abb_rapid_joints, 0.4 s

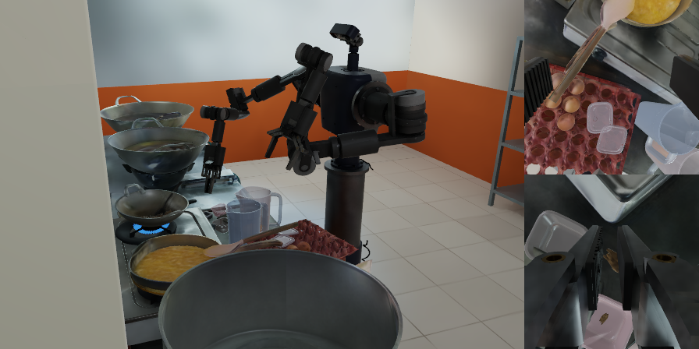R joints -36 55 35 -95 61 81 -2, 541 -222 173, 28 28 -92, 75 -66 3, 10. L joints 8 106 70 102 -133 145 6, 467 380 476, 45 0 -89, 50 -83 25, 75. Camera 990 1675 950, -32 -88 -34, -94 34 0
T_ROB_R: MoveAbsJ [-35.6,55.0,35.3,-95.2,60.9,80.5,-1.5], vmax, fine, tool0;
T_ROB_R: g_MoveTo 10.0;
T_ROB_L: MoveAbsJ [8.3,106.0,70.3,102.0,-132.7,144.8,6.4], vmax, fine, tool0;
T_ROB_L: g_MoveTo 74.8;

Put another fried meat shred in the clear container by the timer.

T_ROB_R: MoveAbsJ [-43.0,47.3,29.7,-97.0,60.7,78.0,-4.3], vmax, fine, tool0;
T_ROB_R: g_MoveTo 8.1;
